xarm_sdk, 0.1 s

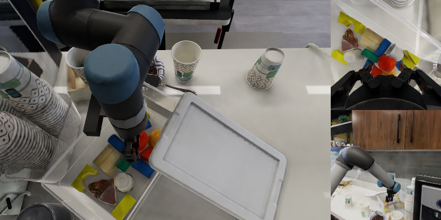R 662 -60 51, 1 0 -100, -100 4 -1, 85. Camera 848 20 579, -45 -1 -89, 0 100 -1
arm.set_servo_cartesian([662.2, -60.1, 51.4, -179.6, 0.0, -92.1])
arm.set_gripper_position(848)

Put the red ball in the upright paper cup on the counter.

arm.set_servo_cartesian([659.9, -59.5, 48.8, -180.0, 0.1, -92.2])
arm.set_gripper_position(850)
